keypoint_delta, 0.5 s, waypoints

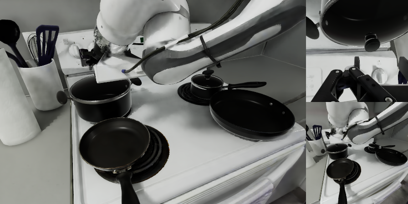R -169 196 527, -43 64 64, -86 -9 -50, 67. Camera 404, 0 54 84, 100 1 0

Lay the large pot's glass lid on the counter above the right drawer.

R492501497501487508510503509
